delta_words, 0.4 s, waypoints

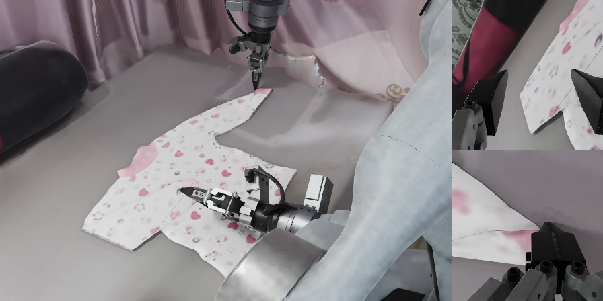R 76 705 1141, -5 100 2, 32 -1 95, 0. L -62 634 655, -83 17 53, 43 80 41, 55. Camera 719, 0 63 78, 100 0 0

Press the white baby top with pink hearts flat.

R right 9 up 9 near 4 tipaway 0 L tipaway 0 open 1
